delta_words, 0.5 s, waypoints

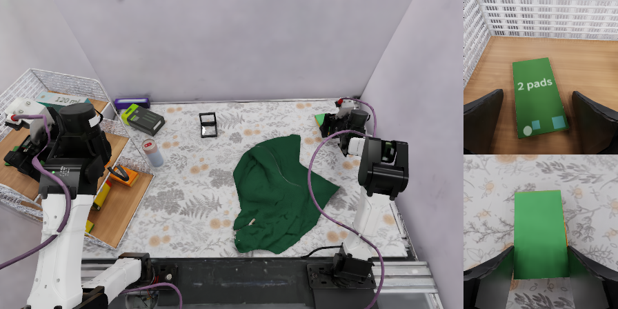R 383 857 694, -15 43 89, 99 3 16, 56. L -456 471 320, -98 7 19, 19 2 98, 84. Camera 903, -2 84 55, 100 3 0

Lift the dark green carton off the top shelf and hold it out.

R right 2 down 4 away 8 tipaway 2 ccw 2 tipright 1 close 41 L right 0 tipaway 0 open 1
